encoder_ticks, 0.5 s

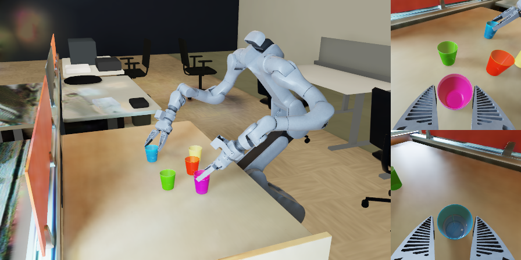R joints -45 -32 -11 -119 22 -67 18, 572 -134 84, 59 39 -71, 55 -83 0, 92. L joints 87 54 -26 -120 -29 38 -42, 434 300 98, 51 -48 -71, -68 -74 1, 86. Camera 980 1686 864, -32 -88 -34, -94 34 0
1531,1679,1919,692,2299,1287,2252,92,3037,2661,1750,679,1713,2481,1568,86

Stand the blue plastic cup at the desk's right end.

1530,1675,1919,694,2300,1293,2255,78,3037,2660,1751,682,1715,2474,1568,98
